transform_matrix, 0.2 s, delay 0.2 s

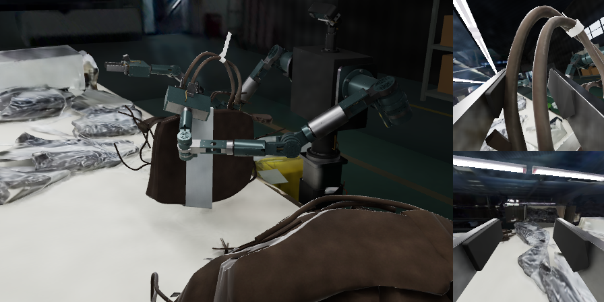R 779 -427 511, 99 0 13, 0 -100 1, 60. L 553 -22 506, -31 -86 40, -93 19 -30, 45. Camera 1028 1677 894, -32 -88 -34, -94 34 0
right matrix: -0.126 -0.004 0.992 0.779 0.007 -1.000 -0.003 -0.427 0.992 0.007 0.126 0.511; gripper: 0.060
left matrix: -0.184 -0.933 -0.309 0.553 0.470 0.193 -0.861 -0.022 0.863 -0.304 0.403 0.506; gripper: 0.045

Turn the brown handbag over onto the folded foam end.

right matrix: -0.128 -0.005 0.992 0.779 0.008 -1.000 -0.004 -0.427 0.992 0.007 0.128 0.511; gripper: 0.059
left matrix: -0.329 -0.941 -0.083 0.553 0.399 -0.059 -0.915 -0.009 0.856 -0.334 0.394 0.511; gripper: 0.002
